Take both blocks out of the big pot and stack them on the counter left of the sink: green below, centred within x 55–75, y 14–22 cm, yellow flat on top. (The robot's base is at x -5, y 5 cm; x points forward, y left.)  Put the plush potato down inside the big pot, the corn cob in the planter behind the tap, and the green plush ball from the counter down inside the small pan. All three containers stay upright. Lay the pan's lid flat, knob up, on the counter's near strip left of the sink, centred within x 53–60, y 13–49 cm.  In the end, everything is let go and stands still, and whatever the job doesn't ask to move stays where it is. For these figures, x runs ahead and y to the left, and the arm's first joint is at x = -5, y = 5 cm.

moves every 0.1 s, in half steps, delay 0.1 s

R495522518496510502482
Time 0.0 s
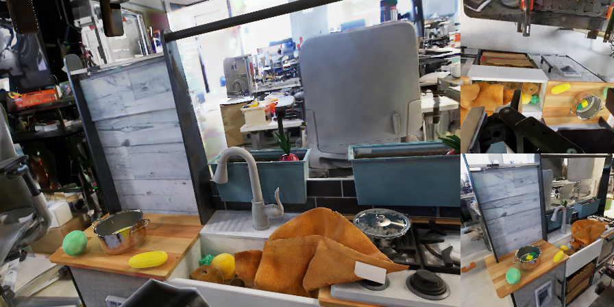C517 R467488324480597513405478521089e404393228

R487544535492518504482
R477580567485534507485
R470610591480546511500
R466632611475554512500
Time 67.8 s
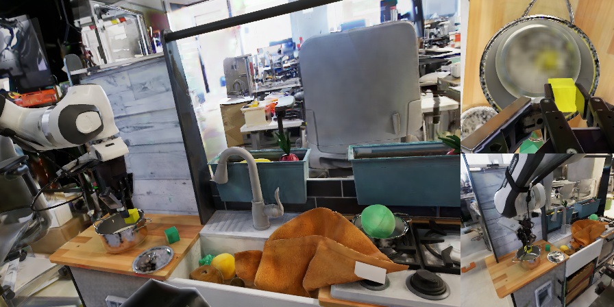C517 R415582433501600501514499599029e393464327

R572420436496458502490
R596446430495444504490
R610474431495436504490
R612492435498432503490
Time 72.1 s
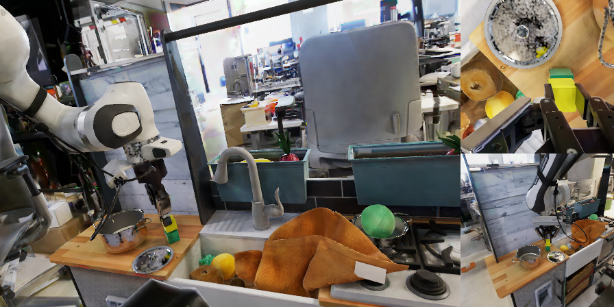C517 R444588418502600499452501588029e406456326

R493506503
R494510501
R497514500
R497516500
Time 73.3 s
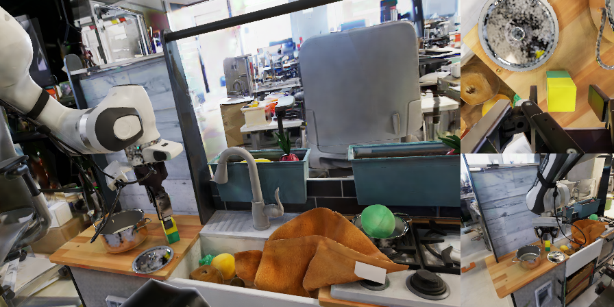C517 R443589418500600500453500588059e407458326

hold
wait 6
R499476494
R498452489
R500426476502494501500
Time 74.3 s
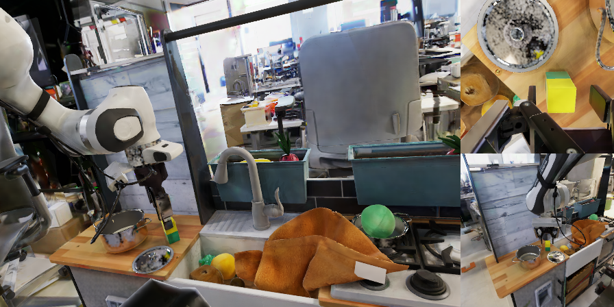C517 R443589418500600500453500588061e407458326

R503404461500490503500
R514424442503470507529
R525450427506452512529
R538488414508440516525
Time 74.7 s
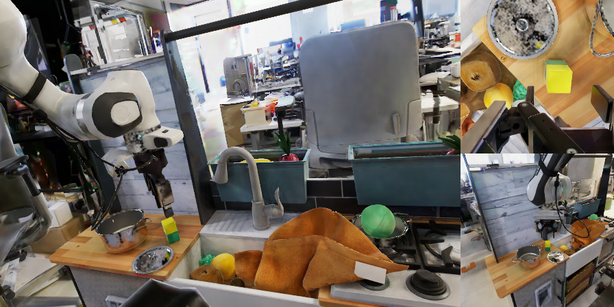C517 R446581418499600502447498585069e408451324

R549514410509434519515
R550526413511432520505
R545528422513430519500
R537528433515430518500
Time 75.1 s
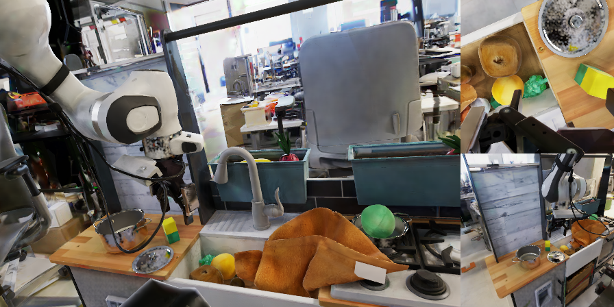C517 R455584407490599505424489565089e419447321

R529528442515430518500
R528544446512440514500
R531564449510450510500
R529586452505466506500
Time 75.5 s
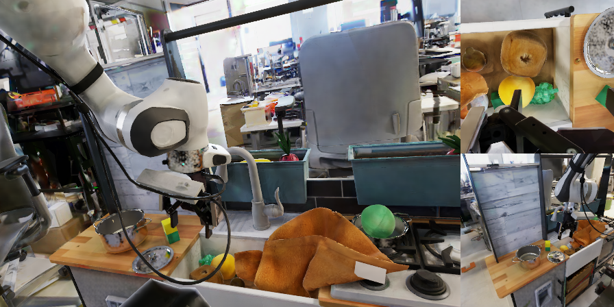C517 R463590398480598507410478538089e432448318

R528602461503478502500
R521592478503486500500
R514576490504490498500
R505546503504492498500
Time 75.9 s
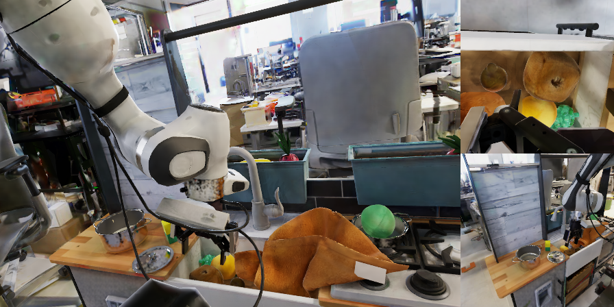C517 R468603391476597506408476530089e439456317

R501520508504492498500
R499504509503492500500
R499496509501492498500
R498498503501492498500
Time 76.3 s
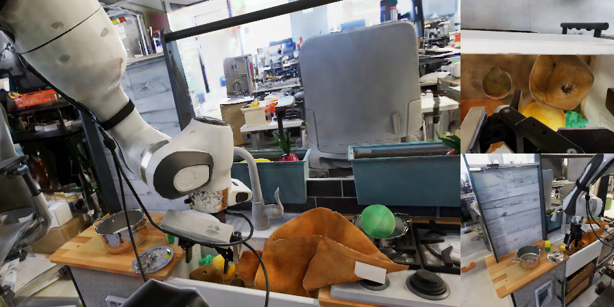C517 R468608391477597507408476530089e440460318

R497500500501492498500
R497500498500494500500
R497500498
hold
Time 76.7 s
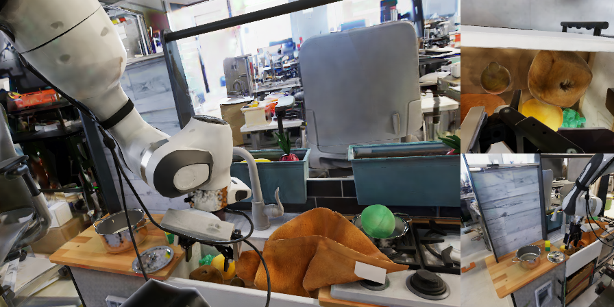C517 R468607392477597507407476527089e440460318

hold
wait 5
R492516497
R488530496
R491528496
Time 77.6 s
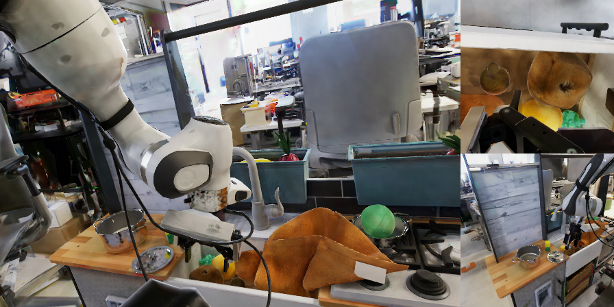C517 R468608391476597506407476526089e440461318

R496522499
R503510507
R507504510
R506500512
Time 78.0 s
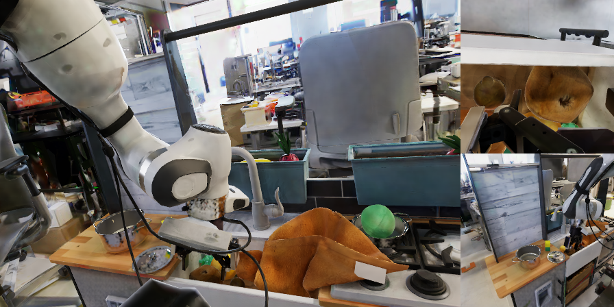C517 R466611390475597505407475527089e440463318

R507502510
R500518510
R491536509
R488542506
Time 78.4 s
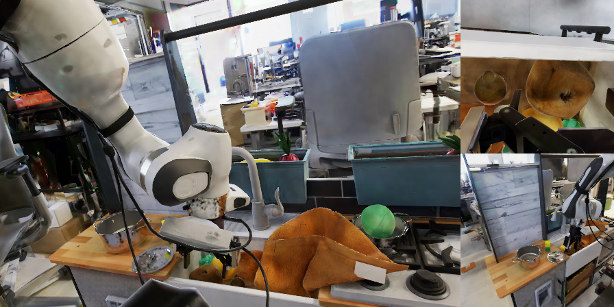C517 R466611391476597506407475526089e440463318

R491544506
R495536507
R498530506
R500518507
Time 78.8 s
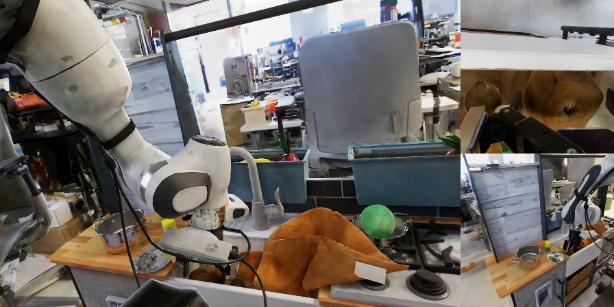C517 R465617391476597506407475526089e440468318

R501510506
R501504506
R499500504
R499500504500500497460
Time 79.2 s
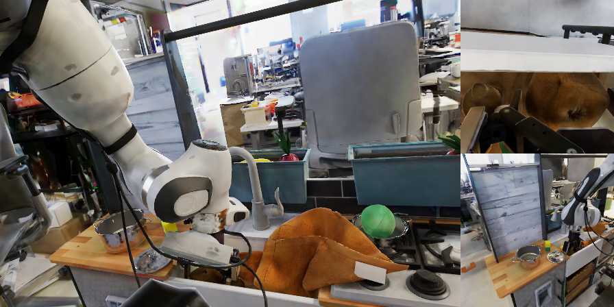C517 R465619391476597507407475526089e440470318

R499500502500500497460
R499500502498500499460
R500502500498500499460
R500502497498500499460
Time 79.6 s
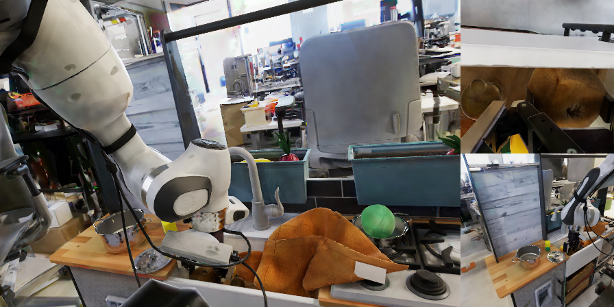C517 R465619392476597507407475526065e440470319

R500502497498500499460
R501502496498502499460
hold
hold
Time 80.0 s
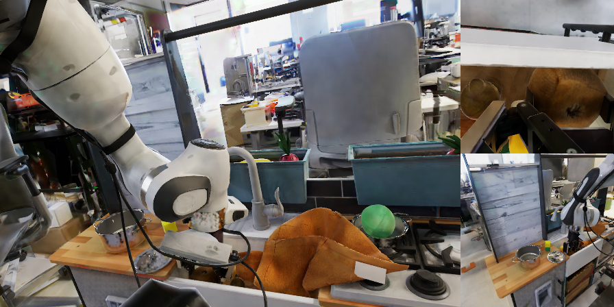C517 R465619392477597507406476526065e439470319

hold
hold
R499476494
R497452490
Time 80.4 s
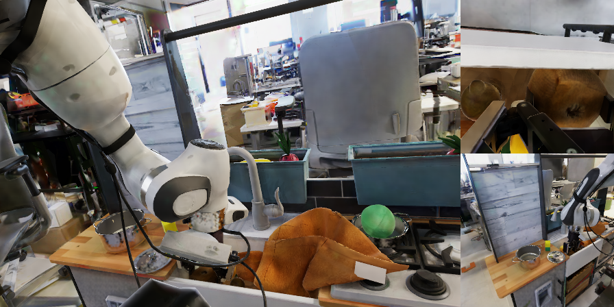C517 R465619392477597507407476527065e439470319

R495412489
R492372487
R489332485
R482306480
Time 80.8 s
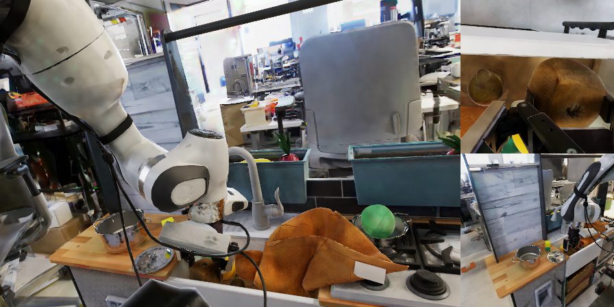C517 R466611393478597508406477527065e439463318

R461300482
R440302487495498507490
R408332509494492505490
R384362526495488504490
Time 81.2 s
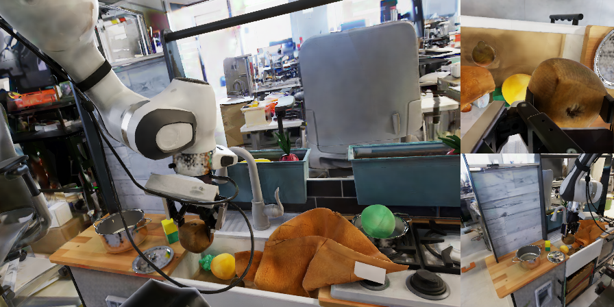C517 R464586397478597509407476527065e434445316

R366402545494486501490
R358434556494486501490
R359454564494486501490
R365462573494486501490
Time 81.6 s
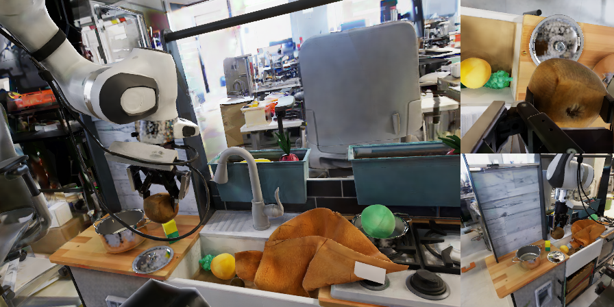C517 R444572406477597507405476521065e425436315

R371474583497486500490
R375488590497486500490
R387512587497486500490
R398532582496488502490
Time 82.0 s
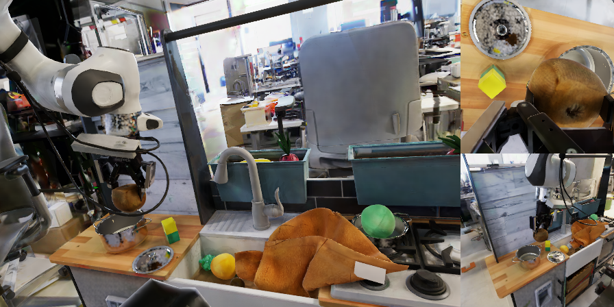C517 R422568418477597505404477515065e415439319

R425536565498490503490
R450534550499492502490
R477520533
R495506521
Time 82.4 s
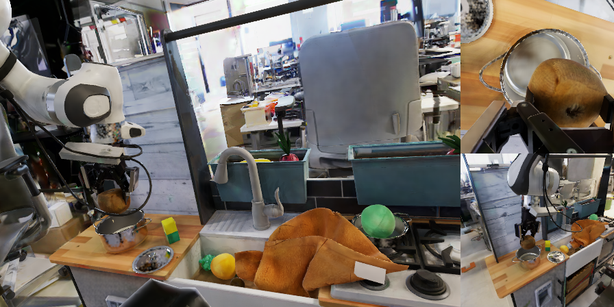C517 R409573427477597503403477511065e410448323

R501494513
R503488507
R502488504
R502488501
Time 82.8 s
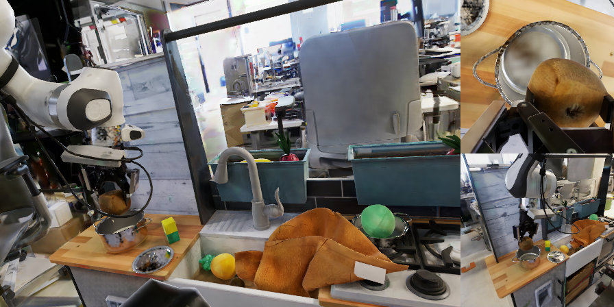C517 R409574429477597504403477510065e410451324

R502492501
R500496500
hold
hold
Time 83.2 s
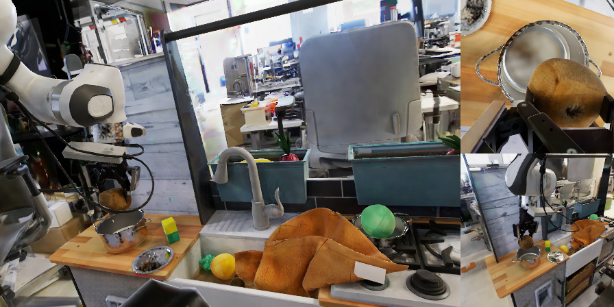C517 R409573429477597503403477510065e411451324

hold
hold
R498526499
R500552500
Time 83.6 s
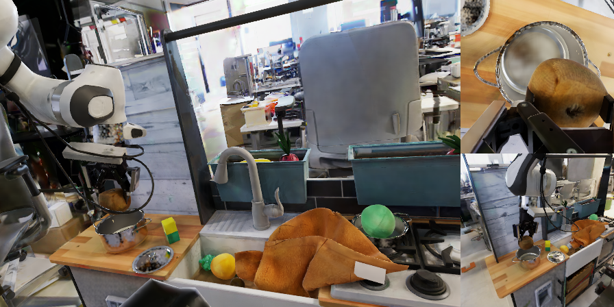C517 R409574429476597502403476510065e411452324

R502576501
R502592504
R503584510
R504570512
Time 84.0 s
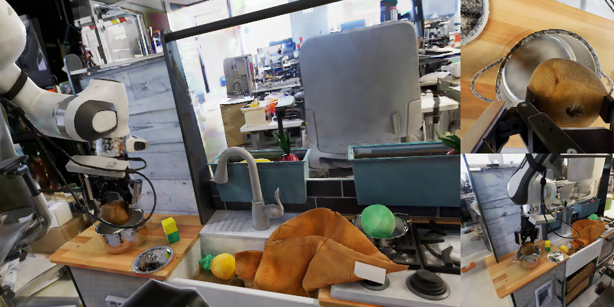C517 R409583427476597500403476511065e411457326

R503552517
R505540518506500499490
R505524518506500499490
R504512515506500499490
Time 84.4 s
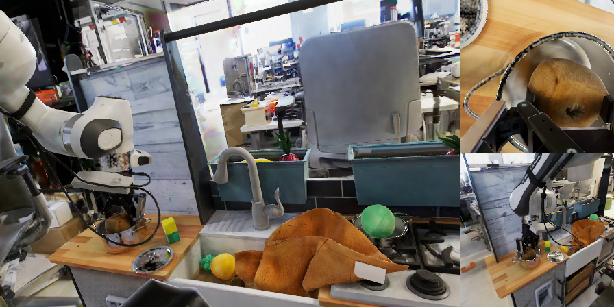C517 R409592427476597500403476511065e411465327

R504504512
R502500511
R501500508504498501516
R501500508504498501516
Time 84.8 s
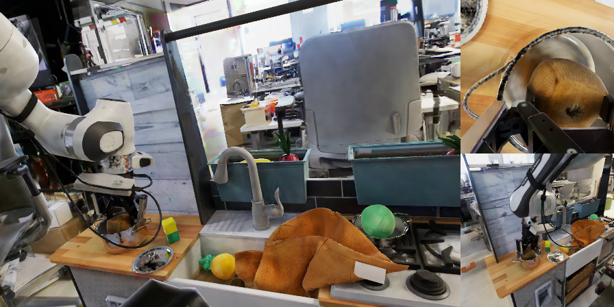C517 R409593428476597501404476511065e411466327

R503502507504498501516
R502502504503498500509
hold
hold
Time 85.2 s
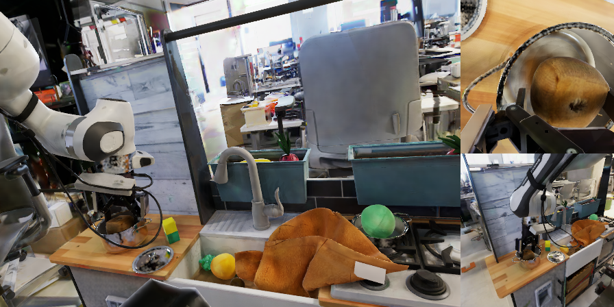C517 R409593428476597502404476511080e411467327

hold
hold
hold
hold
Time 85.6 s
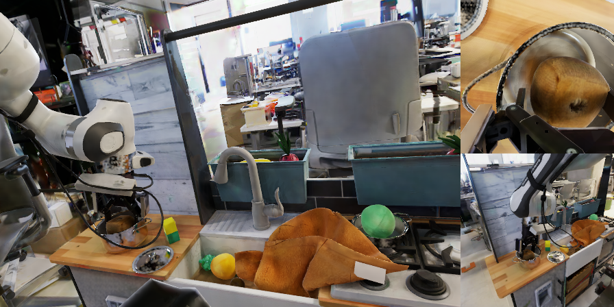C517 R409593429476597502403476510080e411466327

hold
R499474494
R499448487
R497404473
R495364452
R490346424
R486342399
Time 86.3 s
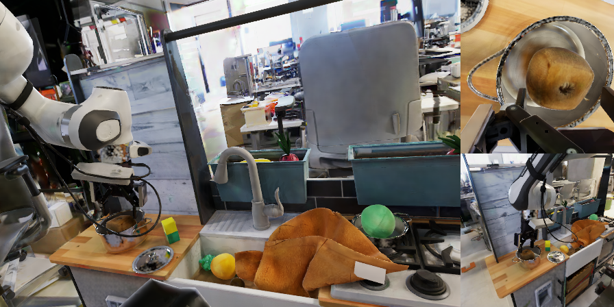C517 R409583430477597504403476509080e411458326

R483372392
R483404395
R487442415
R490470434
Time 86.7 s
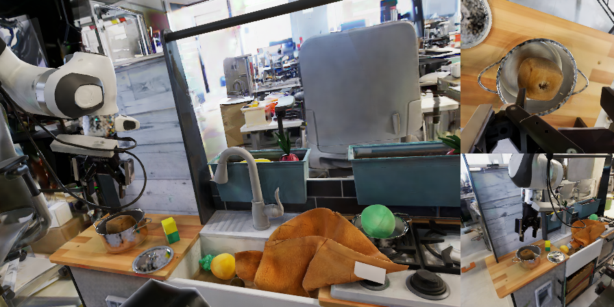C517 R408566422476597503403476509080e411440320

R492486453
R493490465
R492490473
R493486475
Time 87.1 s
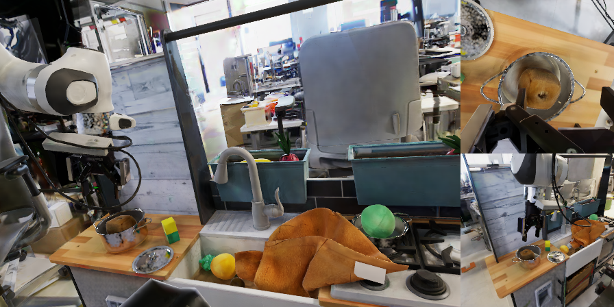C517 R408565418476597502403476509080e411435318

R495486477
R497490480
R500496486
R503502492
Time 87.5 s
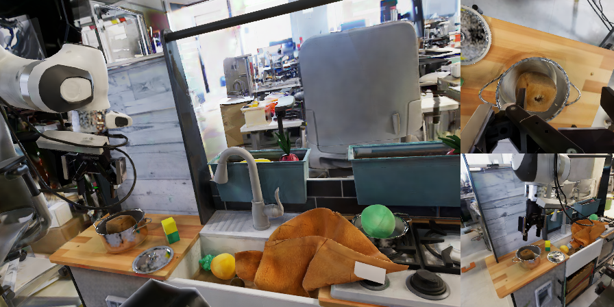C517 R407563415476597502403476510080e410432317

R504504498
R503506502
R501504506
R500504507
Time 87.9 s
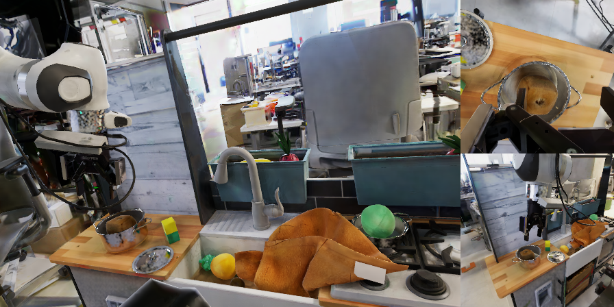C517 R407563414476597502403476510080e410432316

R500504507
R501504506
R501504506
R501504506
R501504506
R501504506
R501504506
R501504506
R499504504
R499502504
hold
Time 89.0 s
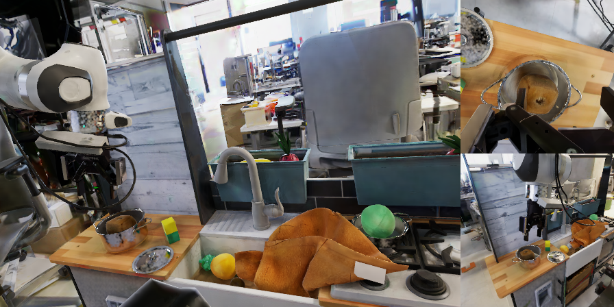C517 R407563415476597502403476510080e410432316

hold
hold
hold
hold
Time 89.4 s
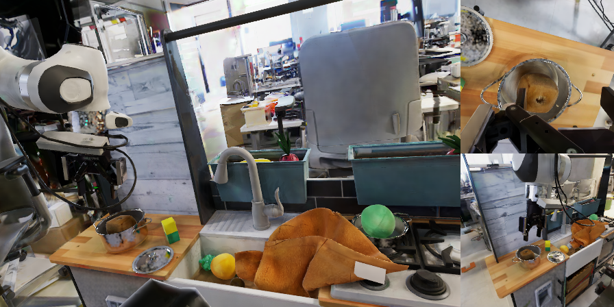C517 R407563415476597502403476510080e410432317

hold
hold
hold
hold
